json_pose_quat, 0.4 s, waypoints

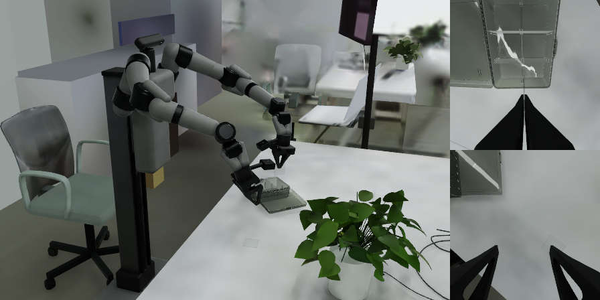R 509 -278 135, 23 30 -93, 66 -75 -8, 67. L 522 64 122, -8 -6 -99, -69 72 1, 1. Camera 904 -1660 829, -32 88 -34, 94 34 0
{"right": {"position": [0.509, -0.278, 0.135], "rotation": [0.102, -0.921, -0.340, -0.162], "gripper": 0.067}, "left": {"position": [0.522, 0.064, 0.122], "rotation": [0.049, 0.371, -0.927, 0.015], "gripper": 0.001}}

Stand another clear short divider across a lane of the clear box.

{"right": {"position": [0.521, -0.325, 0.111], "rotation": [0.040, -0.980, -0.164, -0.108], "gripper": 0.068}, "left": {"position": [0.521, 0.063, 0.117], "rotation": [0.050, 0.369, -0.928, 0.015], "gripper": 0.000}}
